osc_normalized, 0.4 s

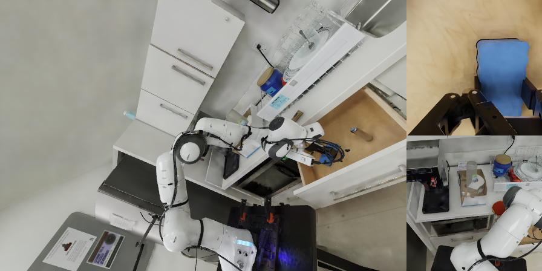R 481 -275 -146, 8 12 -99, 52 84 14, 48. Camera -15 -772 544, 50 85 -15, 30 -34 -89

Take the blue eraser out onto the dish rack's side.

[0.001, 0.000, 0.003, 0.003, -0.002, -0.001, 0.80]
